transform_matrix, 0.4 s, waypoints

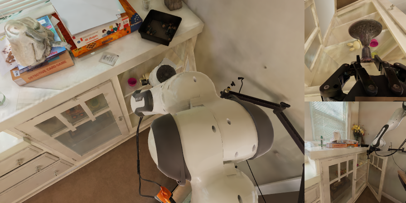R 543 -384 283, 42 -27 -87, 55 83 1, 40. Camera 176 13 1138, 31 -32 -90, -72 -69 0
matrix: -0.721 0.553 0.417 0.543 0.485 0.833 -0.267 -0.384 -0.495 0.009 -0.869 0.283; gripper: 0.040

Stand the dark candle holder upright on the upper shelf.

matrix: -0.646 0.484 0.590 0.591 0.360 0.875 -0.323 -0.440 -0.673 0.004 -0.740 0.117; gripper: 0.000
